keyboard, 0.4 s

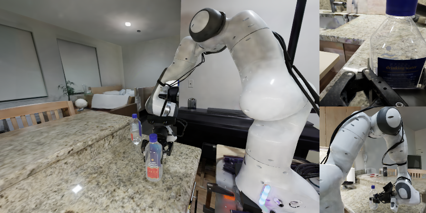R -29 299 372, -17 17 -97, -98 1 18, 58. Camera 387, 0 24 97, 100 2 0

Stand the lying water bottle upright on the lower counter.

> f4 x40
